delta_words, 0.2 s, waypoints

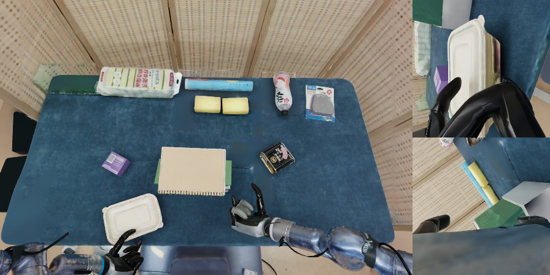R 127 721 96, -4 30 95, -55 79 -27, 89, tips -12 80 135, -18 155 142, -26 78 90, -36 77 70, -51 84 61. L -218 801 -37, 10 55 83, 17 81 -56, 53, tips 24 84 124, 42 129 141, 37 73 85, 46 78 65, 62 74 56. Camera 859, 1 93 36, 100 -1 0

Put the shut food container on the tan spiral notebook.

R right 28 up 1 away 17 tipnear 6 cw 11 tipleft 5 open 7t500501500i500499500 L left 5 down 3 away 4 tipnear 1 ccw 2 tipleft 1 close 3t500500500i500500500
